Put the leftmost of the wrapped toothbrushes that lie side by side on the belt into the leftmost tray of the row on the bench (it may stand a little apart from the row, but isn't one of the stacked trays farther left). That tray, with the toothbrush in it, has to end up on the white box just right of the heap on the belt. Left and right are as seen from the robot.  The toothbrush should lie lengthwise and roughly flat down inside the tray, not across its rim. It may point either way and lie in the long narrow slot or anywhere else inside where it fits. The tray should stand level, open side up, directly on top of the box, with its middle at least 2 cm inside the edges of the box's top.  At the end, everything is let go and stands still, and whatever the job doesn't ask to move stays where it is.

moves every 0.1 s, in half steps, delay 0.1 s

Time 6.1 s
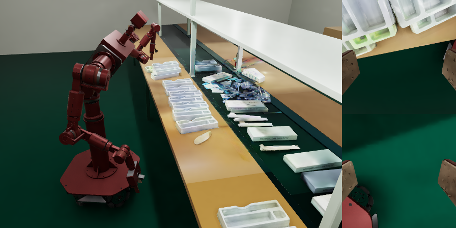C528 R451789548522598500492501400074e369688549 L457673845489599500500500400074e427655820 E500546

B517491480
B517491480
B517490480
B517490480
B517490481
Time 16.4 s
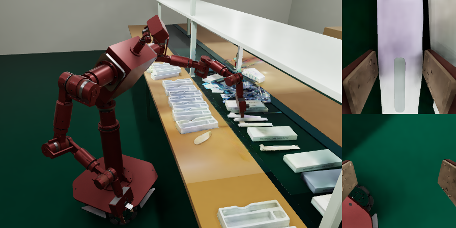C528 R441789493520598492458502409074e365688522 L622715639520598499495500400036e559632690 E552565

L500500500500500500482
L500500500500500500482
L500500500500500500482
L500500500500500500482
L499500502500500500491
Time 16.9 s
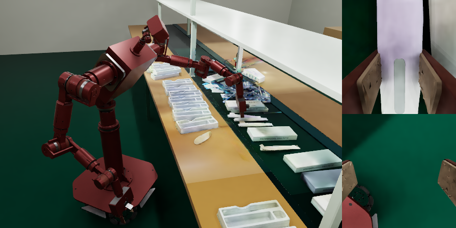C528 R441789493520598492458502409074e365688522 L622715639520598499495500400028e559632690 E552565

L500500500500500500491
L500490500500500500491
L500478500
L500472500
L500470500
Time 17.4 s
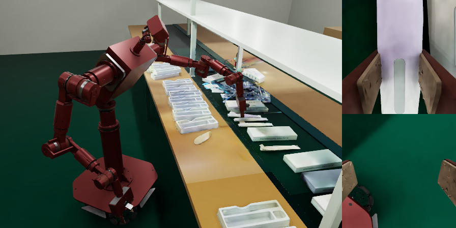C528 R441789493520598492458502409074e365688522 L622713639520598500494501400028e559631691 E552565

L500470500
L500478500
L500480500
L500474500
L501472498
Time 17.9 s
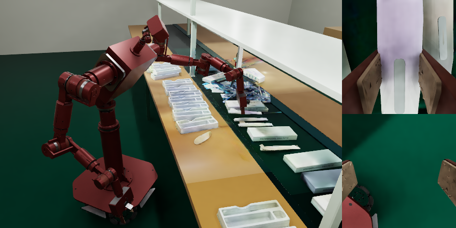C528 R441789493520598492458502409074e365688522 L622706640521598500494501400028e560627692 E552565

L502472501
L500472500
L500478500
L500490500
hold
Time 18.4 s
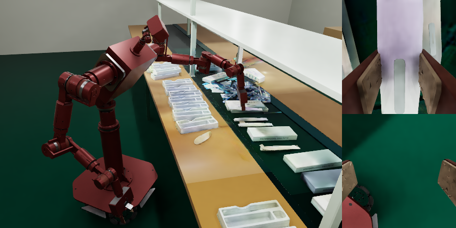C528 R441789493520598492458502409074e365688522 L622700640521598500494501400028e561624693 E552565

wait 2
L502500505e500500504
L506500524e500498517
L512498549500498500490e500498536
L515496574e498496552
L516496597502496501490e494494568
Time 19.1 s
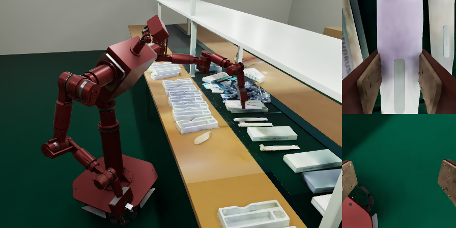C528 R441789493520598492458502409074e365688522 L624700646520598500495501400028e561624699 E552565

L516494621504494501490e488492581
L511492638e481490593
L505490655502494501490e472490607
L495488671502492501490e460488615
L481488680502494501490e447486621
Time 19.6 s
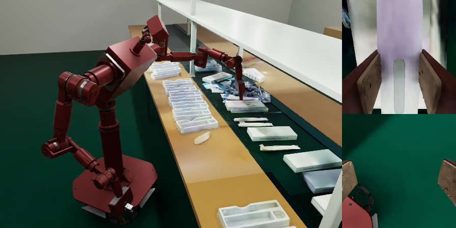C528 R440789493520598492458502409074e365688522 L627697681520598502499503400028e555621722 E552565

L468486688502494501490e432486622
L451486693502492501490e420486622
L433486691502492501490e405486616
L417486687502490501490e390486609
L403486680499490502490e378486600
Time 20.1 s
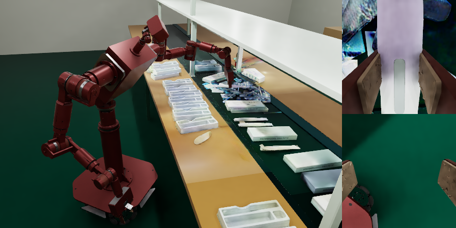C528 R441789493520598492458502409074e365688522 L614694729519598505504504400027e535618752 E552565

L387486670499492502490e368488588
L376488655500492500490e357490576
L364490640498490499490e350490560
L357490623498490499490e348492545
L354492604498492499490e349494528
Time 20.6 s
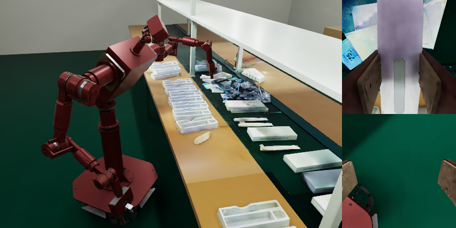C528 R441789493520598492458502409074e365688522 L583691770517598505510504401027e500615772 E552565

L353494587498492499490e352496514
L358494569498492499490e360498500
L364496552498492499490e368498488
L370498540498492499490e376498478
L382498527498494499490e387500471
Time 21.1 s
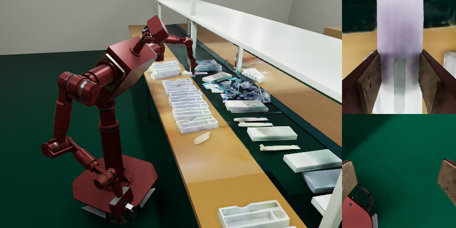C528 R441789493520598492458502409074e365688522 L546689788518598505516502401027e463614774 E552565

L394498517499494497490e401502468
L407498509e414502467
L424500504498496499490e431502468
L440500501e448500474
L458500499499498497490e461500479
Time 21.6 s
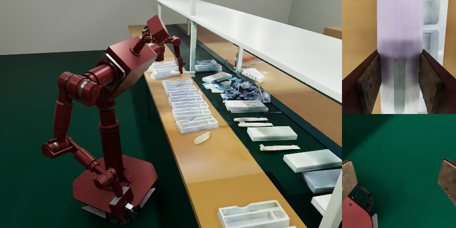C528 R441789493520598492458502409074e365688522 L522689792519598504520500402027e441614767 E552565

L475500499e475500487
L489500500e491500495
hold
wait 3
L494510498
L487520495
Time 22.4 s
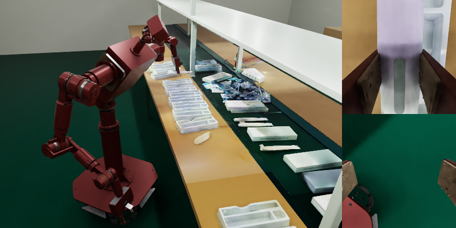C528 R441789493520598492458502409074e365688522 L517689791520598504521499402027e435615764 E552565

L482522496
L482522496
L484520496
L486518497
L492510499
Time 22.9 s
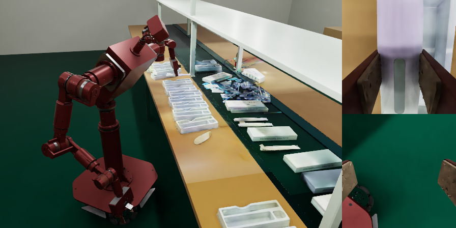C528 R441789493520598492458502409074e365688522 L513695790520598503521499402027e432617762 E552565

L496510499
L496514499
L496516499
L496514499
L496512499
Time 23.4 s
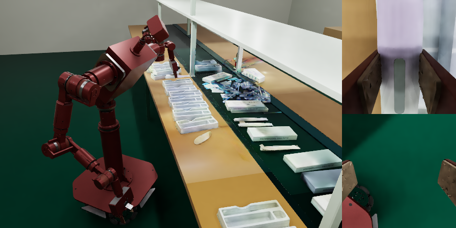C528 R441789493520598492458502409074e365688522 L511698790520598503521499402027e431618761 E552565

L496512499
L497510501
L497508501499502502490
L498508499
L500508500e499516497
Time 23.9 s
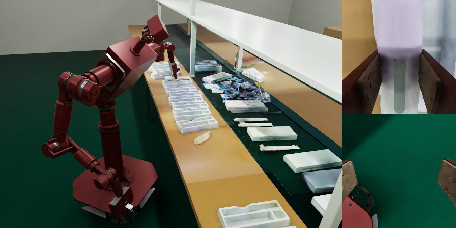C528 R441789493520598492458502409074e365688522 L511701789520598503520499402027e431620761 E552565

L500506500e499518496
L500506500
L500506500
L500506500
L499506502
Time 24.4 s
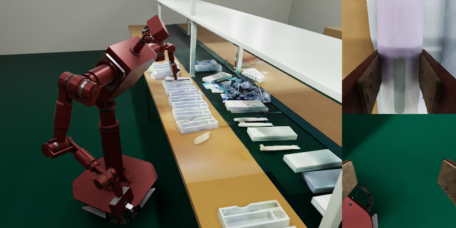C528 R441789493520598492458502409074e365688522 L511702789520598503519499402027e431622760 E552565

L499506502
L500504500
L498504499
L498504499
L500506500
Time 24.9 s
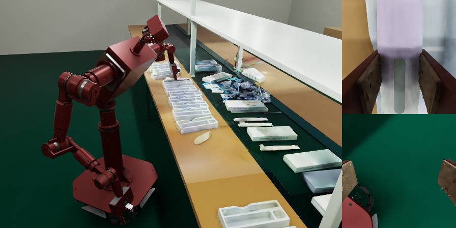C528 R441789493520598492458502409074e365688522 L511703789519598503519499402027e432623760 E552565

L500506500
L500504500
L499504502e499514496
L499504502e499516496
L500502500500498500540
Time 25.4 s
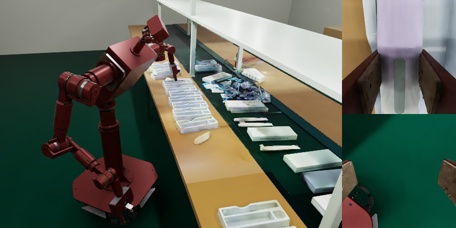C528 R441789493520598492458502409074e365688522 L511705789520598503519499402027e432624760 E552565

L500500500500500500540
L500500500500500500522
hold
hold
hold
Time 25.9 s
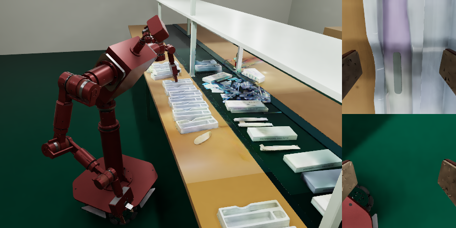C528 R441789493520598492458502409074e365688522 L511705789520598503519499402069e432625760 E552565

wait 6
L499512502
L499524504
L499520504
L499520504500498500500
L497526503
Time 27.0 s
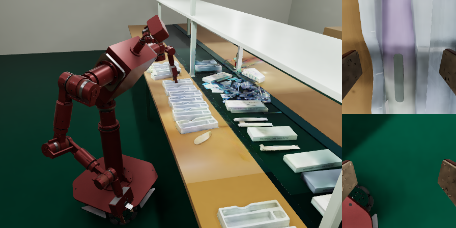C528 R441789493520598492458502409074e365688522 L511708790520598503520499402069e432627760 E552565

L499520502
L500506500503500499491
L500500500503500499491
L500500500500500500482
L500500500500500500482
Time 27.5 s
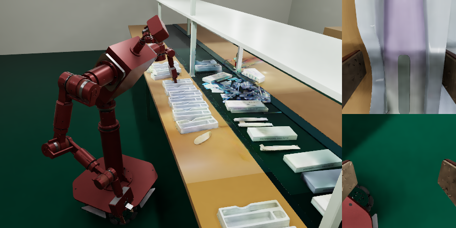C528 R441789493520598492458502409074e365688522 L510711791520598504521500402057e432629759 E552565

L500500500500500500482
L500500500500500500482
L500500500500500500491
L500500500500500500491
L500488500500500500491
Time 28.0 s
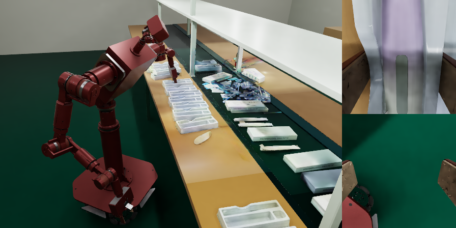C528 R441789493520598492458502409074e365688522 L510711790520598504521500402050e432629759 E552565

L500476500
L499472502
L500472500
L500472500
L498482499
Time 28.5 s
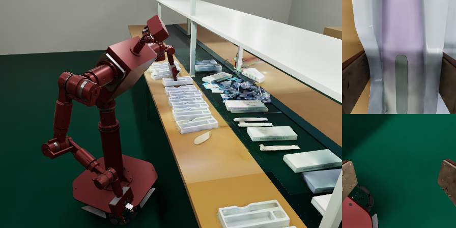C528 R441789493520598492458502409074e365688522 L510706791520598504521500402050e431626759 E552565

L500482500e501504498
L500476500e500502500
L500472500
L500472500
L500472500
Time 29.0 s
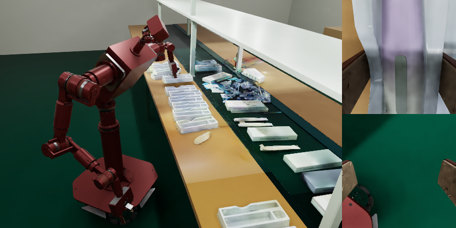C528 R441789493520598492458502409074e365688522 L510700791520598504521500402050e431625759 E552565

L500482500
L500494500
hold
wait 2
L504500501e505498504
L518498504e515498512
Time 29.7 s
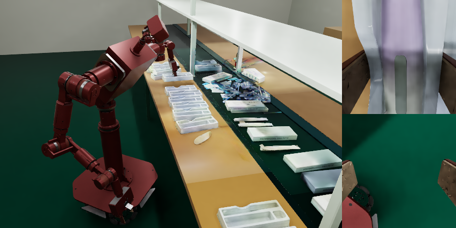C528 R441789493520598492458502409074e365688522 L510697791520598504521500402050e431623760 E552565

L533496508e530496522
L553494511502502501490e548494531
L571492511501504503490e565492539
L588490509502504501490e578490542
L605488504504504501490e592488540
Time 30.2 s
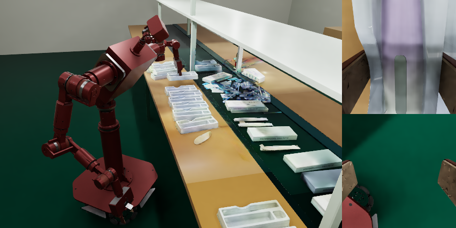C528 R441789493520598492458502409074e365688522 L523695793519598504520501402050e443621767 E552565

L618488497504506501490e607488539
L631488484502506501490e620486533
L641488471502506501490e630486524
L650488457502506501490e640488513
L656490440503506499490e647490501
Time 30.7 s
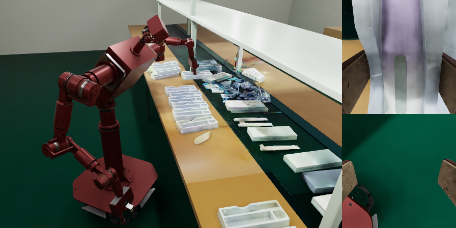C528 R441789493520598492458502409074e365688522 L556692790519598506516503401050e473618775 E552565

L657492422503508499490e650490487
L655494404502508501490e651492473
L651496387500508500490e653494456
L642498371500508500490e643496442
L629502358500508500490e636500431
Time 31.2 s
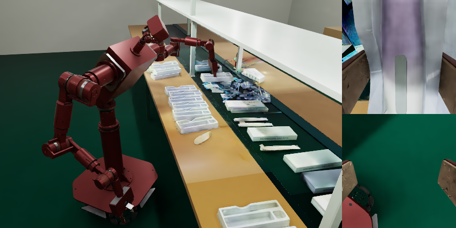C528 R441789493520598492458502409074e366688522 L596689767520598506511504401050e511616768 E552565

L617504347498508499490e625502421
L602508340498506499490e614504412
L586508338498506499490e601504407
L570508340498508499490e586506406
L555510347497506501490e573508406
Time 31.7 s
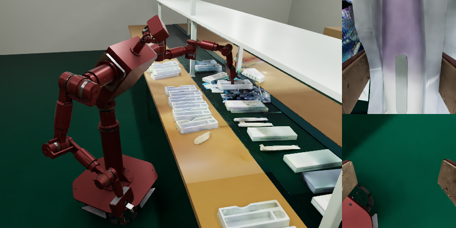C528 R441789493520598492458502409074e366688522 L623691727520598504507503400050e541616747 E552565

L540512357497506501490e559508409
L528510372e547508419
L520508390497504501490e535506430
L512506411e525506443
L507506436e517504459
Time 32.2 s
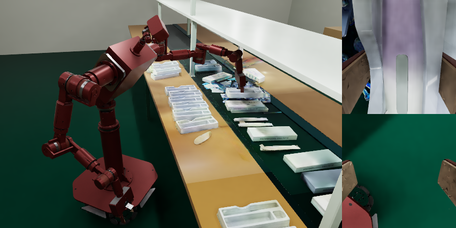C528 R441789493520598492458502409074e365688522 L632693693520598501503501400050e554618726 E552565

L503504463e508502477
L501502485e502502494
hold
hold
hold
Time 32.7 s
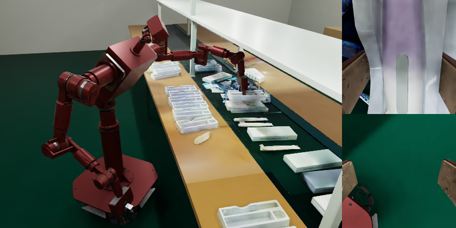C528 R441789493520598492458502409074e365688522 L633693685520598501502500400050e557618720 E552565

hold
L499510502498500499490
L499518502
L499522502
L500520500
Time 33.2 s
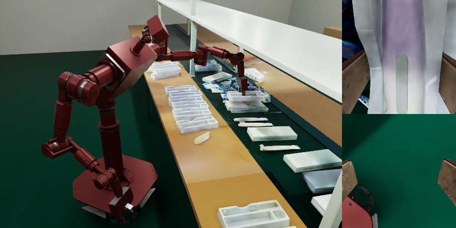C528 R441789493520598492458502409074e365688522 L633696686520598500502500400050e557619721 E552565

L500518500
L500516500
L500514500
L500512500
L500512500
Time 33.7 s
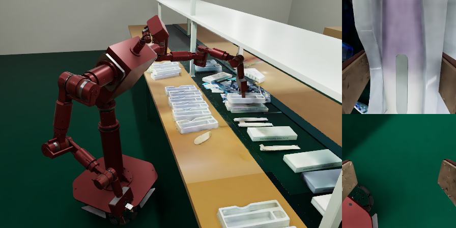C528 R441789493520598492458502409074e365688522 L633699686520598500502499400050e557621720 E552565

L500512500
L499510502
L499508502
L500508500
L500508500
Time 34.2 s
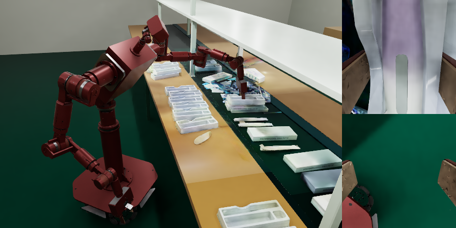C528 R441789493520598492458502409074e365688522 L633702686520598500502499400050e557622720 E552565

L498506499
L500506500
L500506500
L500506500
L500506500
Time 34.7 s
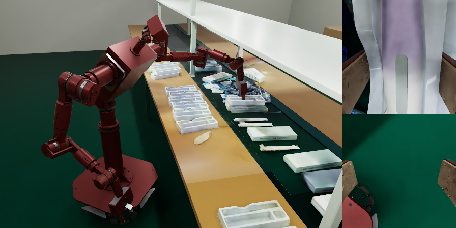C528 R441789493520598492458502409074e365688522 L633703686520598500502499400050e557623720 E552565

L500504500
L500504500
L500506500
L498506499
L498506499
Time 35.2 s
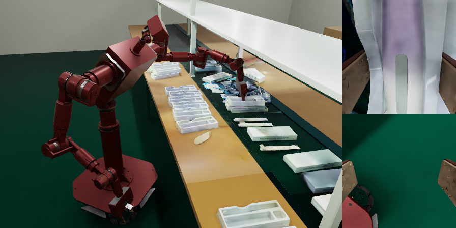C528 R441789493520598492458502409074e365688522 L633704686520598500502499400050e557623719 E552565

L499506502
L500504500
hold
hold
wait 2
L500502500500502500517
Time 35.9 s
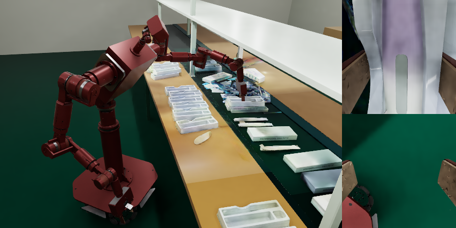C528 R441789493520598492458502409074e365688522 L633705686520598500502499400050e557624719 E552565

L499500502500502500517
L499500502500500500506
hold
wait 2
L500488500
L500476500
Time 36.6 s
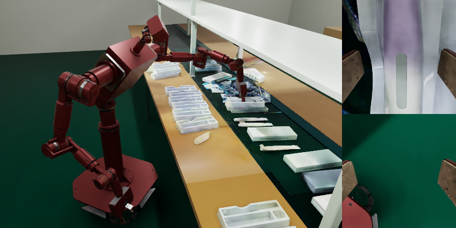C528 R441789493520598492458502409074e365688522 L633705686520598500502499400066e556624719 E552565

L500472500
L500472500
L502472501
L502470501
L500470500
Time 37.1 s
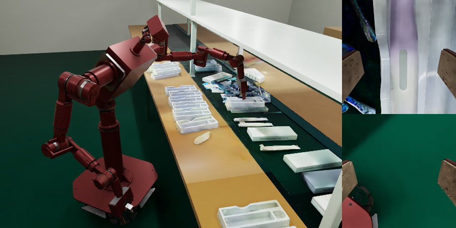C528 R441789493520598492458502409074e365688522 L633698686520598500502500400066e557621720 E552565

L500472500
L500474500
L500472500
L500470500
L500472500
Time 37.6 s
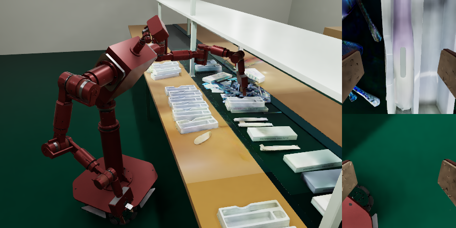C528 R441789493520598492458502409074e365688522 L633691686520598500502500400066e557618721 E552565

L500472500
L500472500
L500472500
L500472500
L500484500
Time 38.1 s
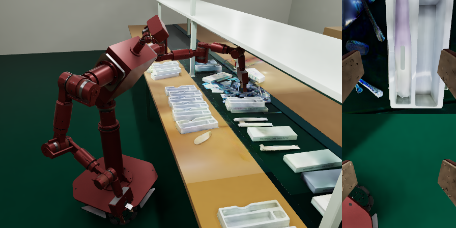C528 R441789493520598492458502409074e365688522 L633684686520598500502500400066e557615721 E552565

L500496500
hold
hold
hold
hold
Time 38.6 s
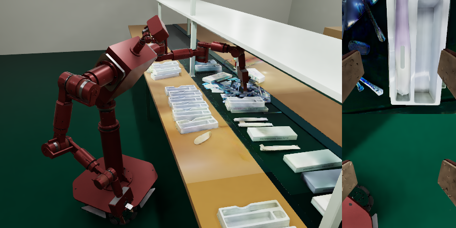C528 R441789493520598492458502409074e365688522 L633682686521598500502500400066e557614721 E552565

hold
hold
hold
hold
hold
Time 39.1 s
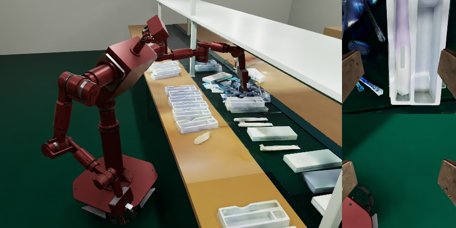C528 R441789493520598492458502409074e365688522 L633682686521598500502500400066e557614721 E552565

hold
hold
hold
hold
hold
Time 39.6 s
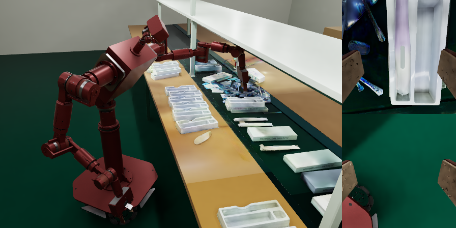C528 R441789493520598492458502409074e365688522 L633682686521598500502500400066e557614721 E552565

done
